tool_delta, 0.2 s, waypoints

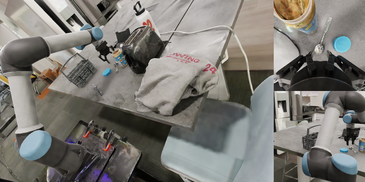R -503 453 1011, 4 100 -7, -87 0 -50, 53. Camera 501, -36 60 71, 86 52 0

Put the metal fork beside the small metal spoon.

R499500496501500500501
